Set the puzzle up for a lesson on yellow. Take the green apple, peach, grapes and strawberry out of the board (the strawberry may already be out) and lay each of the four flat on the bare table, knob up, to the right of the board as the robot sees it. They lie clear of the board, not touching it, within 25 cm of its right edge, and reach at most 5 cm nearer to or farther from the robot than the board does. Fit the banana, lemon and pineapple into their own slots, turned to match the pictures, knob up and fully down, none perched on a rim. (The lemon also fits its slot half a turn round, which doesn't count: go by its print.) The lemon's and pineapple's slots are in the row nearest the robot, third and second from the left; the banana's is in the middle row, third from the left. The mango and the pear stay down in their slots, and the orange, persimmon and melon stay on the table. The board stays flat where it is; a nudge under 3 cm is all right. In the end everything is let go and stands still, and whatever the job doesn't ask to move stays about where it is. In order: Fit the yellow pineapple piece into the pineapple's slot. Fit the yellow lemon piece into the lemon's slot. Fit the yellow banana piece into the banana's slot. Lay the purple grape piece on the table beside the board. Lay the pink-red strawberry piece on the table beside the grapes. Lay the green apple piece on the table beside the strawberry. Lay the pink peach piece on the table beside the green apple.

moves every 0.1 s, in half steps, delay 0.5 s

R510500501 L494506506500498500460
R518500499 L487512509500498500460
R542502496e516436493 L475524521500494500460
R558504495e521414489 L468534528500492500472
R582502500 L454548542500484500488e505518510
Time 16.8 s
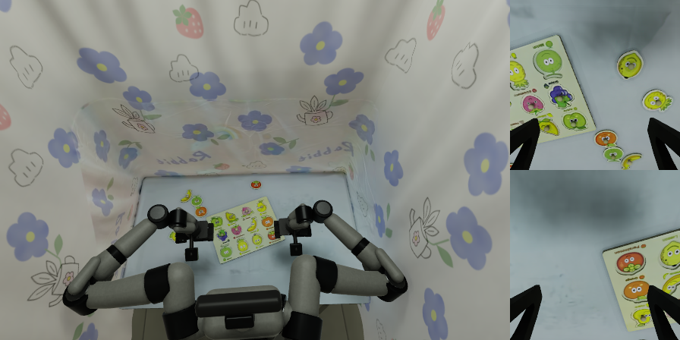C559 R527793352499600501400500495089e590736295 L438783345501600498400501495089e379717286

R582504498 L447556549500480500500e507524514
R571508492496498496500 L435564555500476502500
R561508491496500494500 L435566559504474500500
R540504496 L440574541502476498500
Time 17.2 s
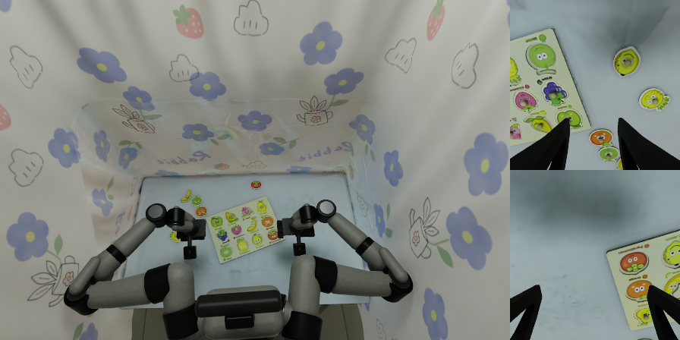C559 R533793353498600501400498495089e592727294 L434786349501600498400501491030e379719287

R528500498 L449578523498478498500
R514496503 L459570512498484500500
R506498502 L466562506500488500500
Re502510498 L474552497500494498500
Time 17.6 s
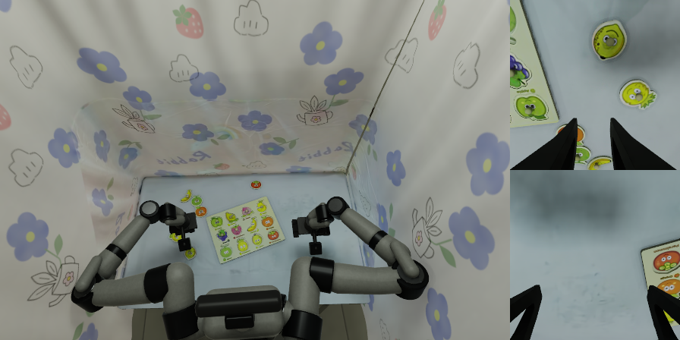C559 R546793353499600501400499495089e593709293 L421798361500600500403501474027e380725289

L478544493
R502498504 L486532491
R502496504 L492522496
L496510498
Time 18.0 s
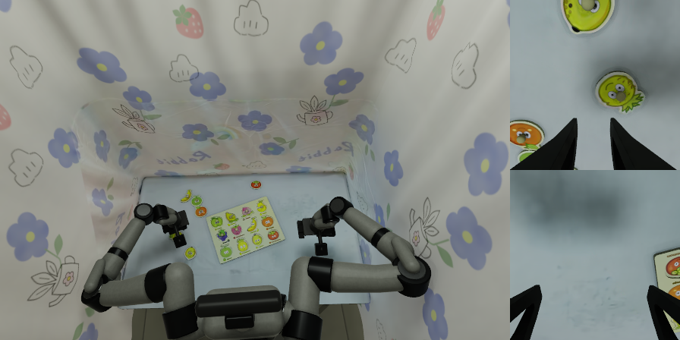C559 R549794352500600500400500495089e592704293 L412810365500600501407501463027e382733290

L498506498
L500502496
L500504496
L500502498
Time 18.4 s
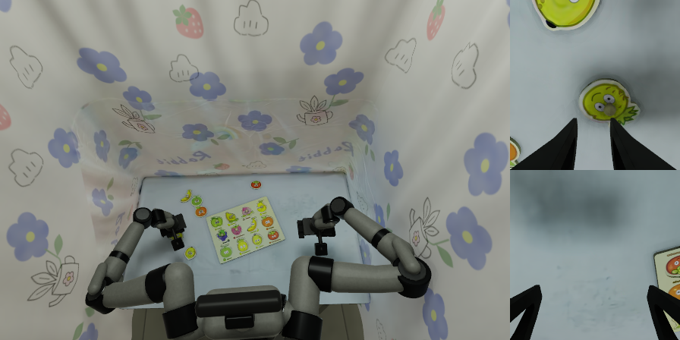C559 R549794352499600500400499496089e592704293 L408817364501600501408501461027e382737289

L498502498
L500502498
hold
L494510498
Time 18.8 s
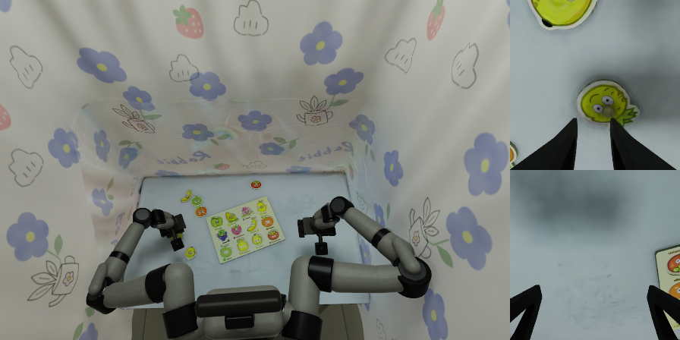C559 R549793353500600501400500496089e592704293 L408818364501600501408502461027e383738289

L490520495
L486526495
L486526495
L490518497
L494512500
L500504500
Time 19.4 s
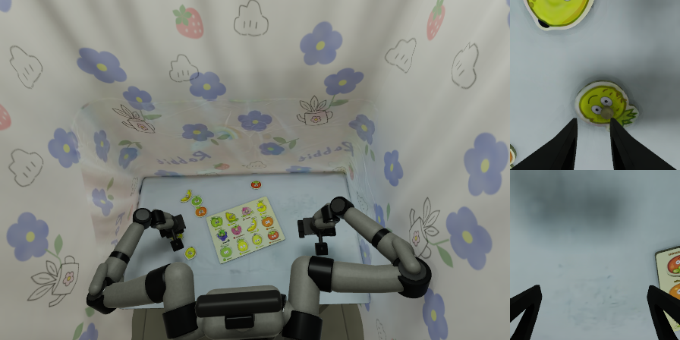C559 R549793353500600501400500496089e592704293 L407819364501600501408501461027e383738289

hold
L500500502500498500474
L500500502500498500474
L500500500500498500487
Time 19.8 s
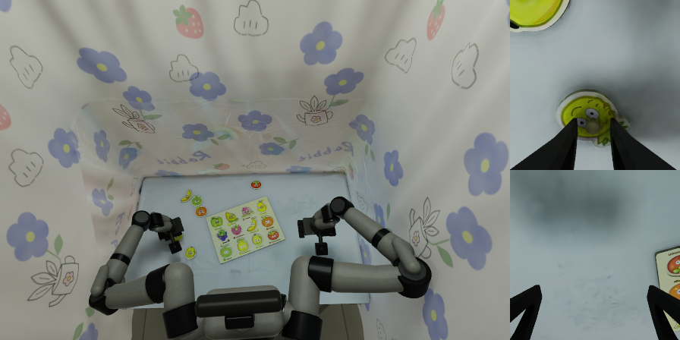C559 R549793353500600501400500495089e592704293 L404823363501600500408501461027e383740289

L500500502500500500491
L498500500500500502491
L500500500500500500491
hold
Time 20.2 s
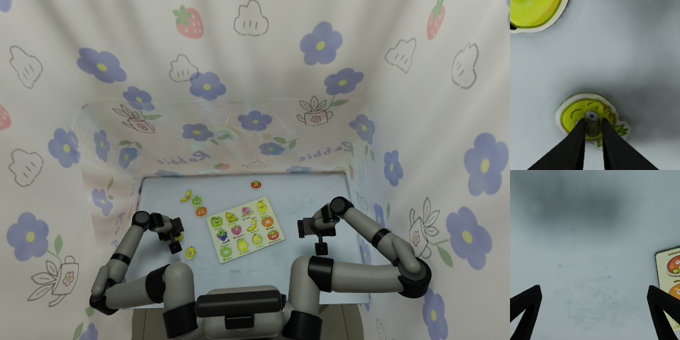C559 R549793353500600501400500495089e592704293 L404824363501600500408501461010e383741289

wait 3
L500490500
L500480500
L508464498500504502491
L510454499500506504491
L542456492502514502491
L563466483500520502491
L598482471498530500491
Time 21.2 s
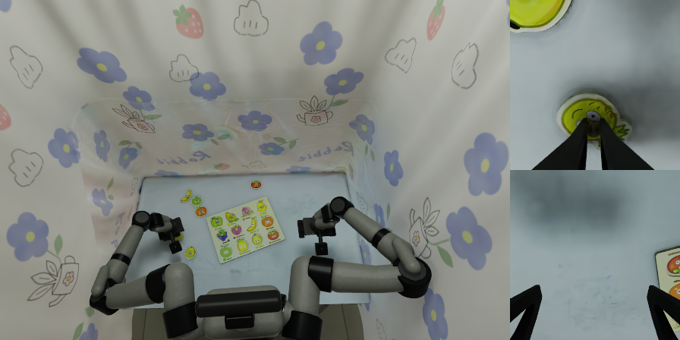C559 R549793353500600501400500495089e592704293 L405823363502600500408502461010e383740289

L610490472500536500491
L626492473502546498491
L630496471500550500491
L630496473502550500491
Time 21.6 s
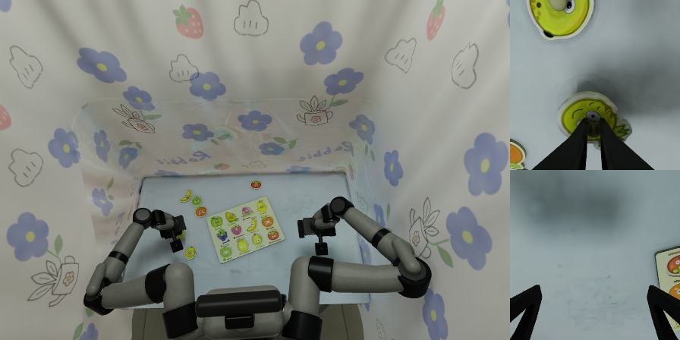C559 R549793353500600501400500495089e592704293 L411815362501600501406501467010e382736289

L633492477504552498491
L623492479502548498491
L617494482502542498491e547510561
L601496487502532500491e545496559
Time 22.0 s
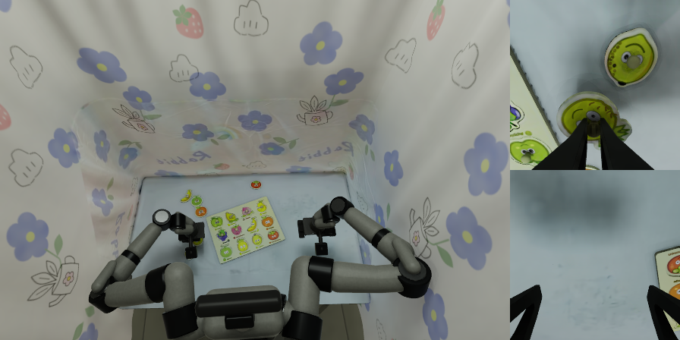C559 R549793353500600501400500495089e592704293 L435814354501600498400501498010e386741292

L593494491504528500491
L580496502504520498491
L570506498502516500491e542498542
L540518508502510500491e528488534
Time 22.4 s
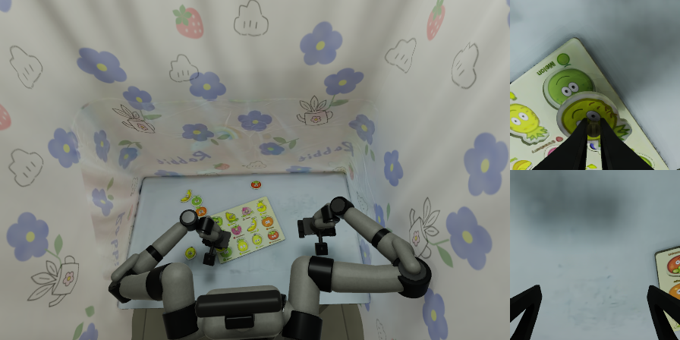C559 R549793353500600501400500495089e592704293 L457814348501600498404501527010e393748299

L519520523
L500516528
L499514514
L506506504e504492508
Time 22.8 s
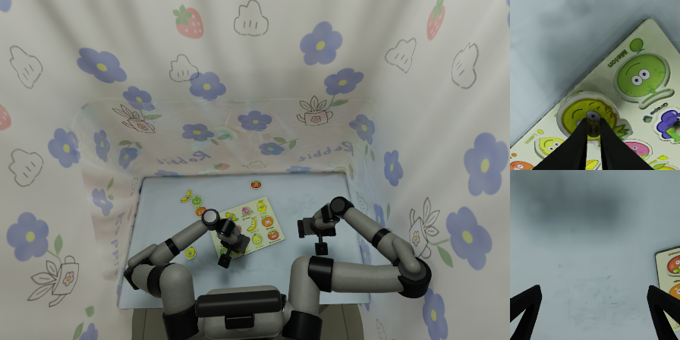C559 R549793353500600501400500495089e592704293 L476815345500600498411501545010e402750309

L504502500e502490506
hold
L500498504
hold
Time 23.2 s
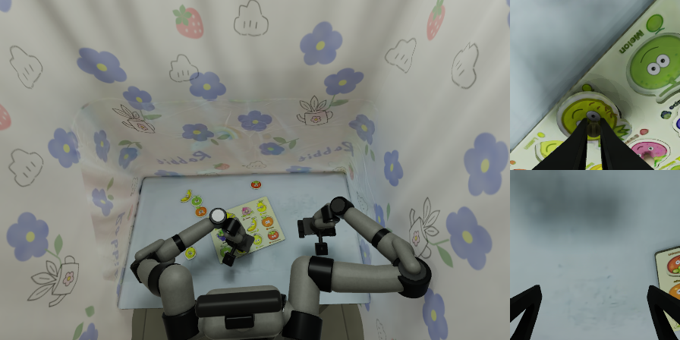C559 R549793353500600501400500495089e592704293 L477819348500600500411500546010e406749312

L500498504
hold
hold
hold
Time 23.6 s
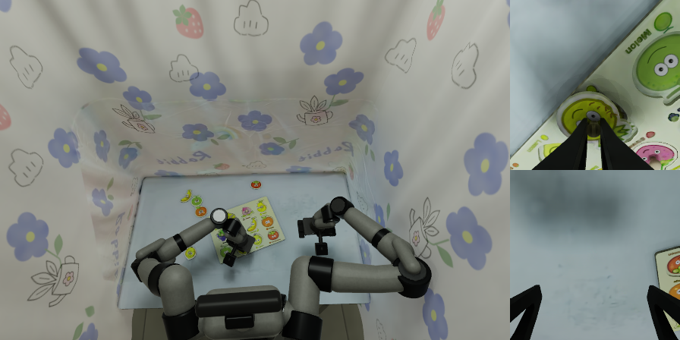C559 R549793353500600501400500495089e592704293 L478819348501600499411501546010e406749313

L500500506
L499500512
L499502514
L499506512
L500510506
L502508504
L504506498e504496504
L504504496e502494504
L500502496
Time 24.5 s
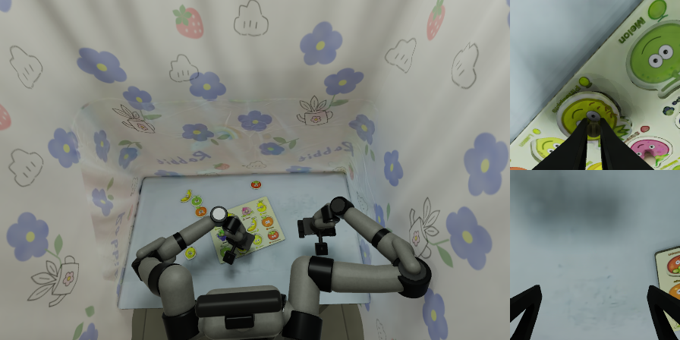C559 R549793353500600501400500495089e592704293 L477820351501600499411501546010e407749314

hold
hold
hold
hold
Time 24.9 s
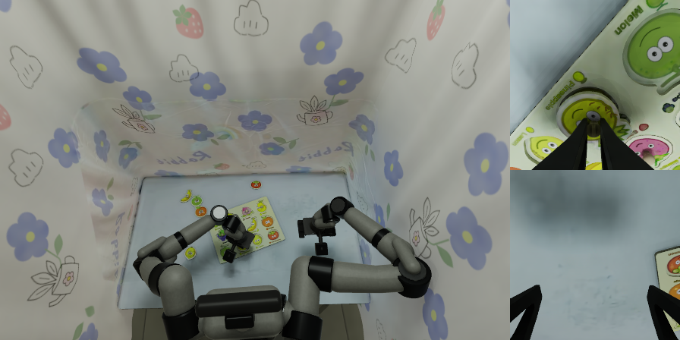C559 R549793353500600501400500495089e592704293 L477821352501600499411501546010e407749314

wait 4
L500502500
L500504502
L500504502
L502504502
L504502502
L502504500
L502504498
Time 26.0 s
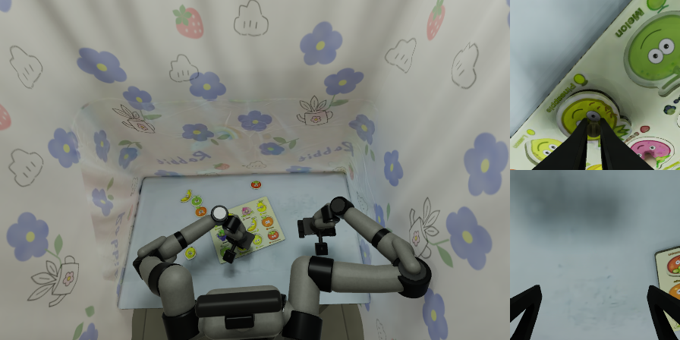C559 R549793353500600501400500495089e592704293 L477821352501600499411501546010e407748315

L502504498
L504506500
L502508500
L500506498
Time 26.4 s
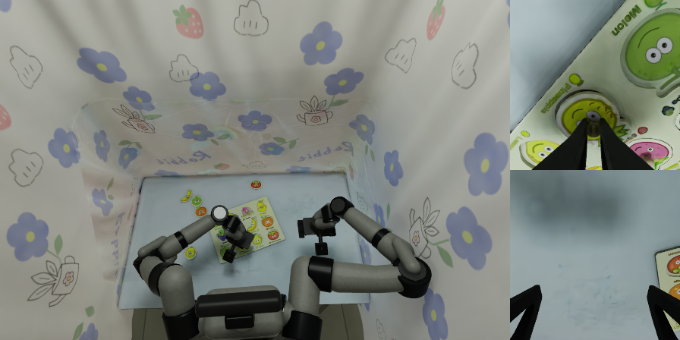C559 R549793353500600501400500495089e592704293 L477822352501600500411501546010e408749315

L498506496
L498506496
L498506496
L498506496
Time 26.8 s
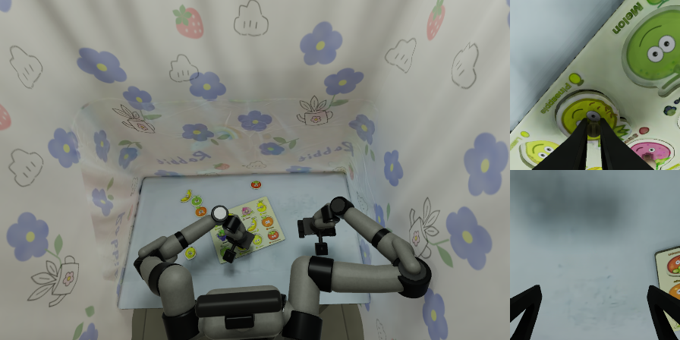C559 R549793353500600501400500495089e592704293 L477822352501600500411501546010e408749315

L498506496
L498506496
L498506496
L498504494498498502491
L498502494
L496502492
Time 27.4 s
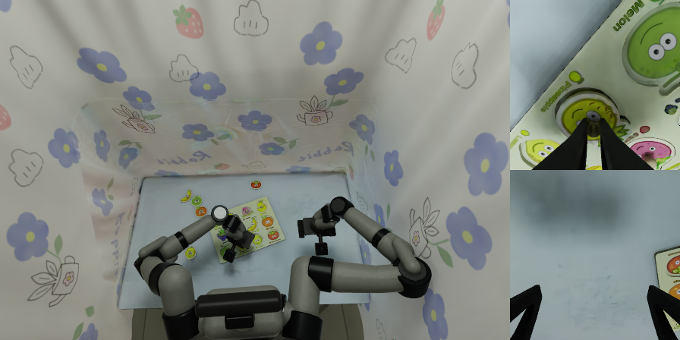C559 R549793353500600501400500495089e592704293 L477822353501600500411501546010e408749315

L496502492
L501502490
L499504488
L497504490
L497504490
L498504492
L498506494500498500491
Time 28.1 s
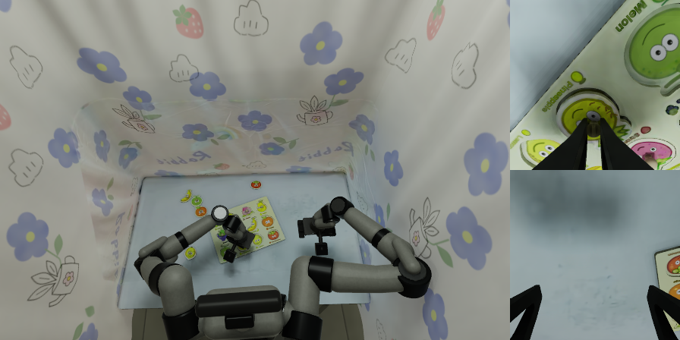C559 R549793353500600501400500495089e592704293 L478822352502600500411501545010e408749315

L498506494
L498508492
L496506496
L496506496
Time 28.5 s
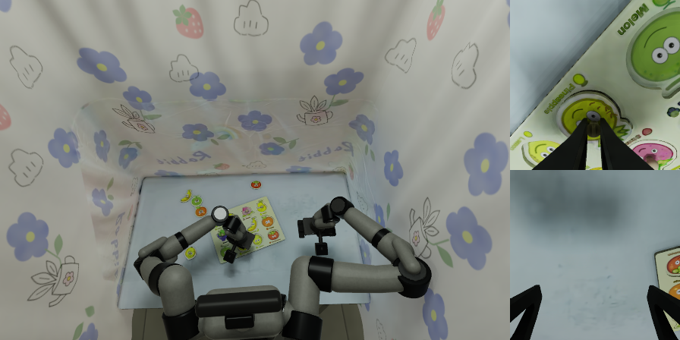C559 R549793353500600501400500495089e592704293 L478822352502600500411501545010e408749314

hold
hold
hold
L498500498500500500518
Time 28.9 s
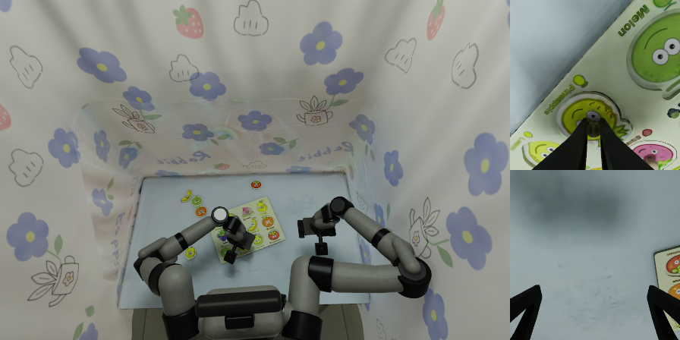C559 R549793353500600501400500495089e592704293 L478823351502600500411502545010e408750314

L498500498500500500518
L498502498500500500515
hold
hold
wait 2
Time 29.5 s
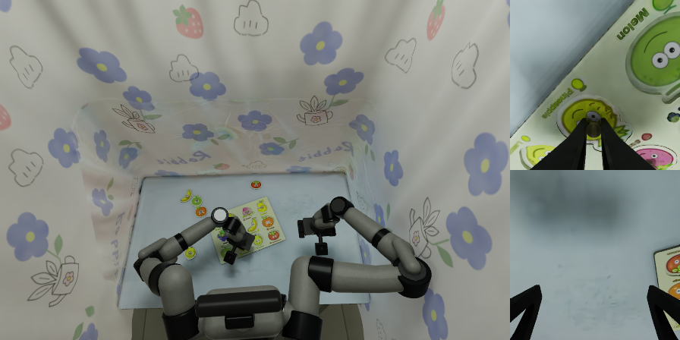C559 R549793353500600501400500495089e592704293 L477823351502600500411502545025e408750314

L500490500
L500480500
L492462500500498502500
L486446501
L450450497502492502500
L420462490502486500500
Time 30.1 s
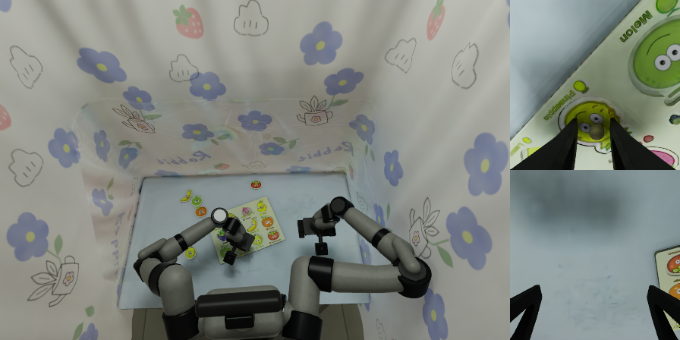C559 R549793353500600501400500495089e592704293 L477823351502600500411502545026e407750313

L387480482500478502500
L377490477500474502500
L377498471498474502500
L379500471498474502500
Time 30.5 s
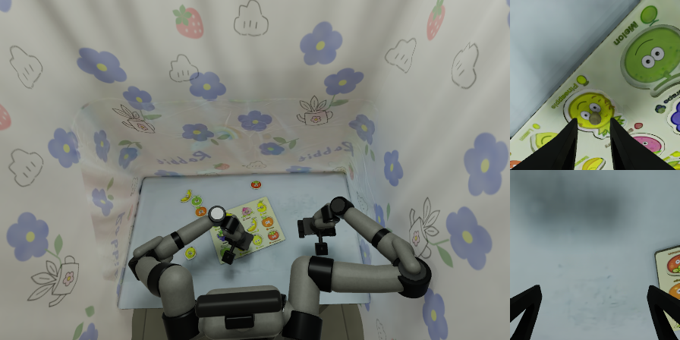C559 R549793353500600501400500495089e592704293 L474815349502600500410502543026e401743311

L391502476500478500500
L401504479500480500500
L417508483500484500500
L426512490500488502500
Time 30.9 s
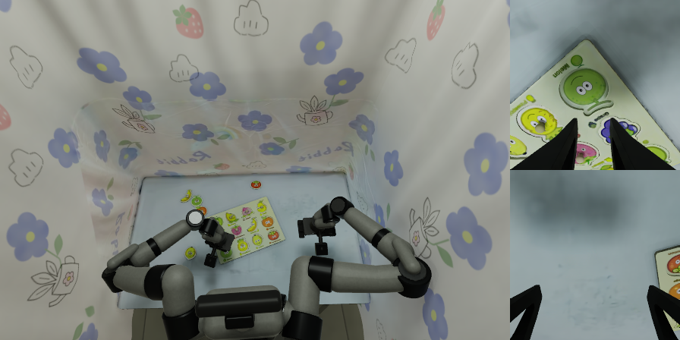C559 R549793353500600501400500495089e592704293 L452812345501600500404501528026e389733300

L452520497
L472526504
L488522507
L498516508
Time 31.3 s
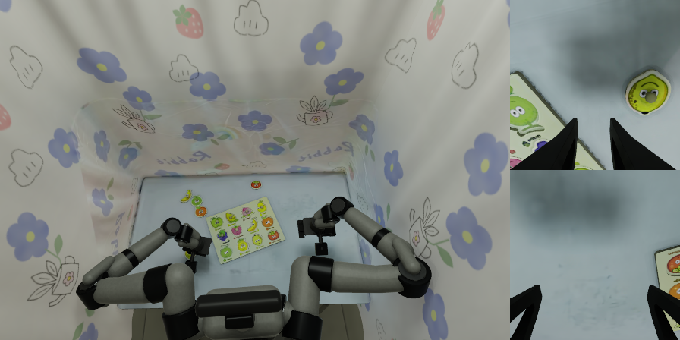C559 R549793353500600501400500495089e592704293 L434813342501600500401501516026e382724290

L506506506
L506502504
L506498504
L506498504
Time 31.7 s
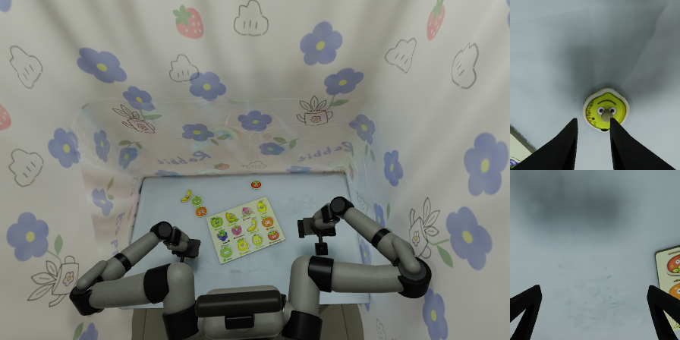C559 R549793353500600501400500495089e592704293 L423817341499600500401499511026e380722287

L506498504
L506498504
L504498502
hold
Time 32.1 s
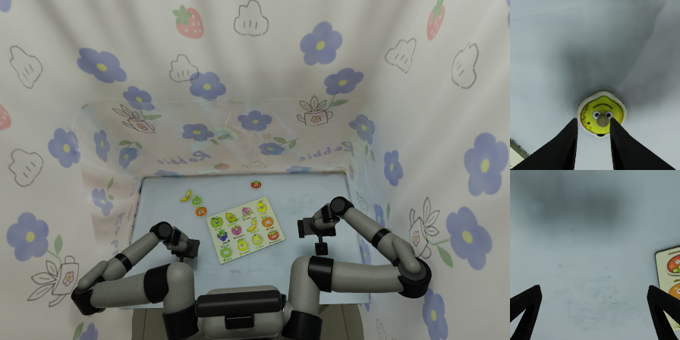C559 R549793353500600501400500495089e592704293 L424818342500600500401500511026e380723287

hold
L498508506
L493518512
L489524513
L492526508
L496520504
L498512500
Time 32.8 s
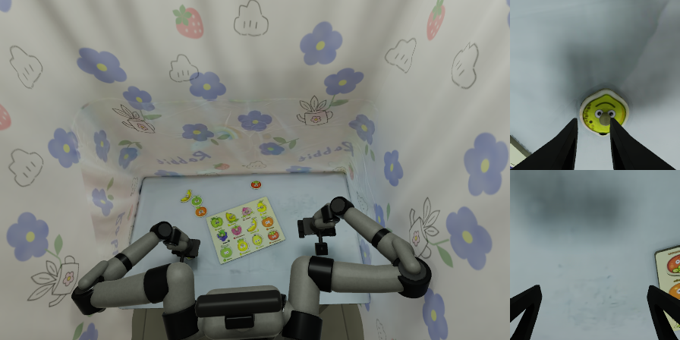C559 R549793353500600501400500495089e592704293 L424818342500600500401500511026e381723288

L500506498
hold
L500502498498500498474
L502502498498500498474
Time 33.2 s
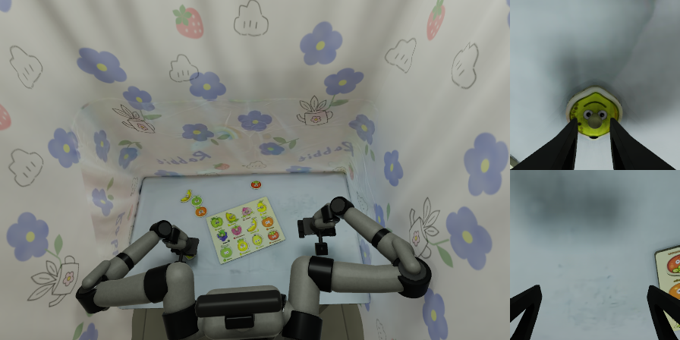C559 R549793353500600501400500495089e592704293 L422822345500600500401500511026e381727289

L500502500500500500487
L500502498500500500491
L500502498500500500491
L500502498500500500491
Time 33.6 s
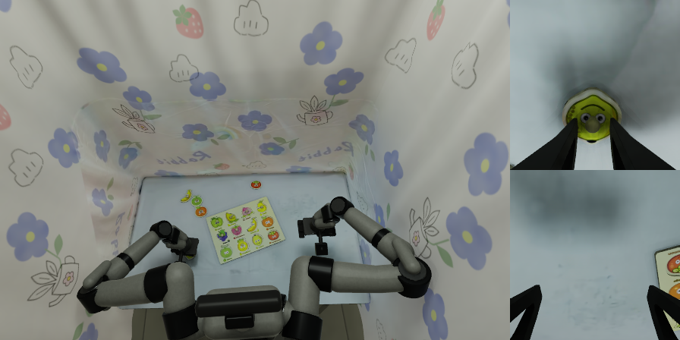C559 R549793353500600501400500495089e592704293 L422823345501600500401501512020e381728289

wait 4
L498492498
L498482498
L510462503500496500491
L518450507500494502491
L547450521502490502491
L573462528502486502491
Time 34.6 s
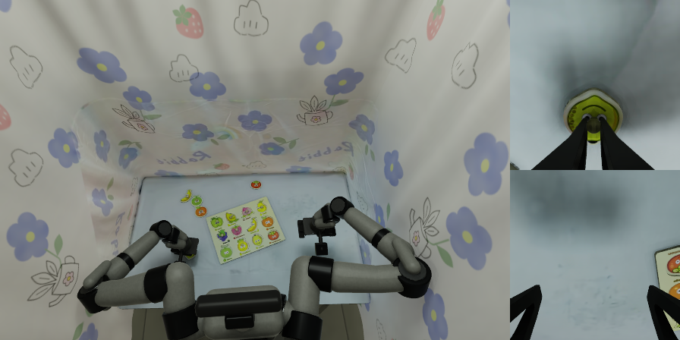C559 R549793353500600501400500495089e592704293 L422823345501600500401501512011e381727289

L608476532502480500491
L630484535502474498491
L638490536502470498491
L638494534500470498491
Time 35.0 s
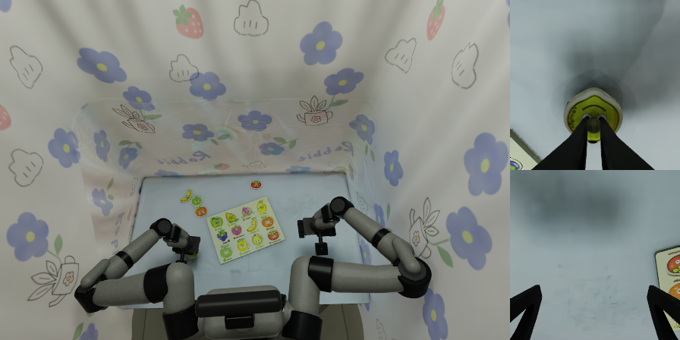C559 R549793353500600501400500495089e592704293 L425817345501600499400501508011e382725290

L638494532500472498491
L633494529500474498491
L617498524500478498491
L607500522500482498491
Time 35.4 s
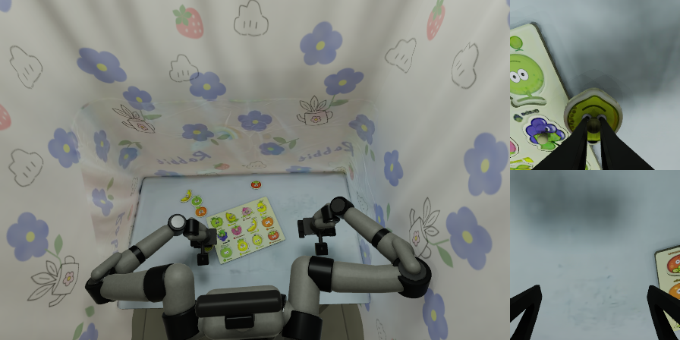C559 R549793353500600501400500495089e592704293 L445814351500600499400500491011e386731296

L589502517500486500491e559512549
L582504510500490500491e553496549
L557506511
L543508512504496496491
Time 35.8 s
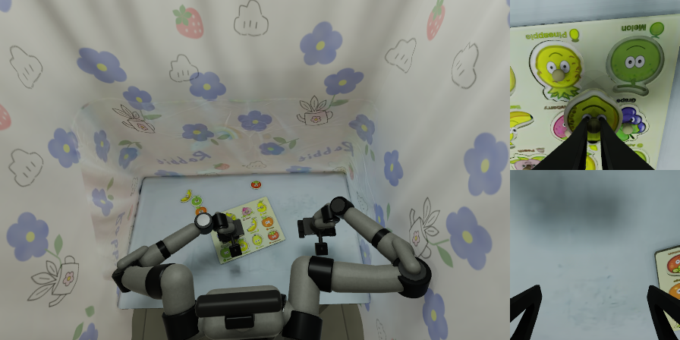C559 R549793353500600501400500495089e592704293 L470813357501600500404500470011e397744306

L524518497
L514518493e509480517
L510508497e505474518
L502494508
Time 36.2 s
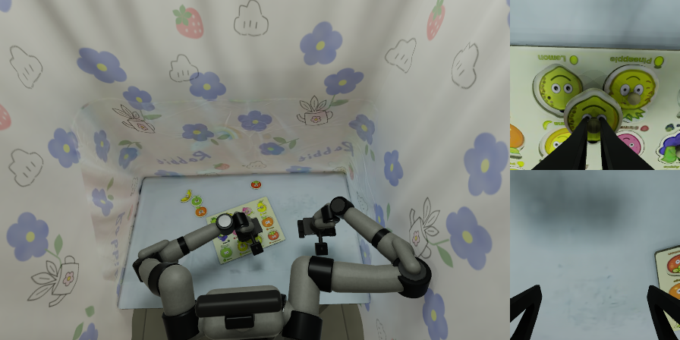C559 R549793353500600501400500495089e592704293 L488815359500600499408500461011e408750313

L501488516
L504492508
L504494504
L502494504
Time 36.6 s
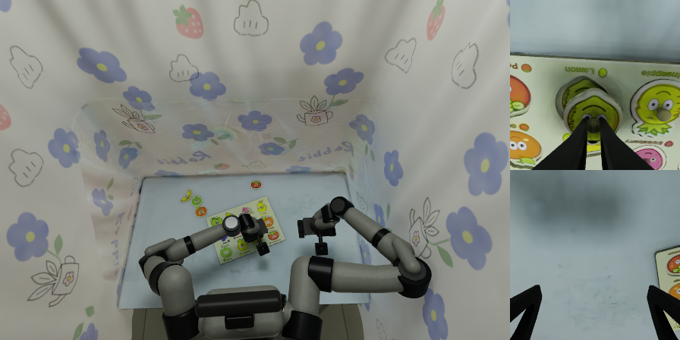C559 R549793353500600501400500495089e592704293 L491820357500600498408500461011e411750315

L502496504
hold
hold
hold
